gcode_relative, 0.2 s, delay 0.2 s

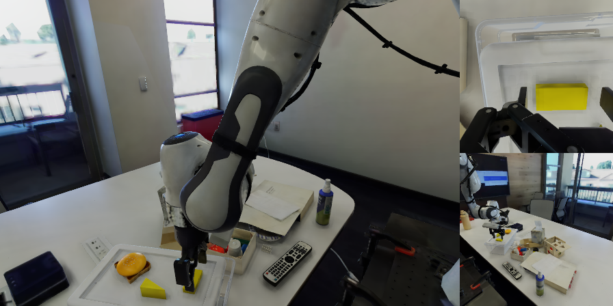R 506 241 142, -2 -1 -100, -42 91 0, 78. Camera 149 530 629, 60 -71 -37, -77 -63 -3

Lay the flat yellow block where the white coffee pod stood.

G91 G1 X0.3 Y-0.3 Z-2.2 A0.0 B0.1 C0.1 S78.1
